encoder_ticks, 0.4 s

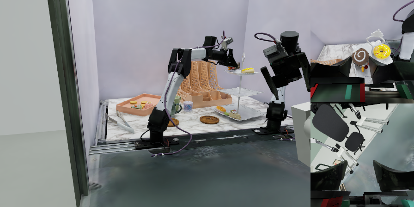R joints 140 61 62 -21 -5 26, -282 -91 297, -76 56 -34, 65 61 -45, 88. L joints -51 127 127 -11 43 8, 315 -237 305, -6 -99 -15, -100 6 0, 55. Camera -875 492 478, 93 -19 -30, -20 -98 0
3642,2745,2753,1813,1993,2349,88,1472,3491,3488,1926,2536,2137,55

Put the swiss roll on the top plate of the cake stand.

3642,2745,2753,1813,1993,2349,88,1470,3489,3482,1928,2536,2135,53
